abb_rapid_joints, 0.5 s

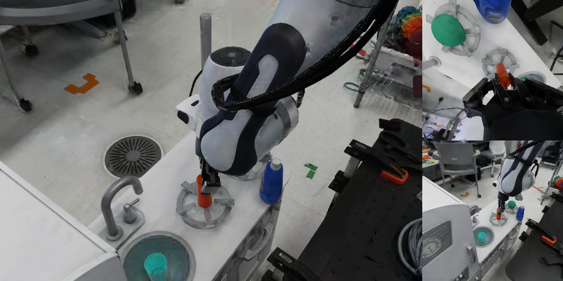R joints -10 65 7 -101 -5 171 -46, 607 -1 87, 9 10 -99, -70 72 1, 33. Camera 257 404 814, 43 -52 -74, -77 -64 0
MoveAbsJ [-9.8,65.3,7.2,-100.6,-5.0,170.6,-46.2], vmax, fine, tool0;
g_MoveTo 33.0;

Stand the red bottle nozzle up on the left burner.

MoveAbsJ [-9.6,66.4,6.9,-99.7,-5.2,171.3,-46.2], vmax, fine, tool0;
g_MoveTo 0.0;
